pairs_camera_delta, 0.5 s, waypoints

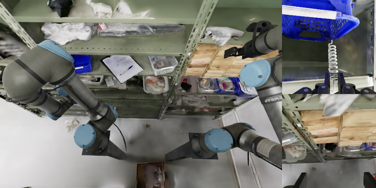R 474 -190 695, 1 0 100, 100 5 -1, 88. L -545 -234 961, -37 -67 65, -92 36 -15, 15. Camera 1442, -1 -48 -88

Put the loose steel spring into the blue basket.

L: position x=-9 y=-46 z=+152 rotation rx=-15.1 ry=+5.2 rz=-2.9 grip=-15
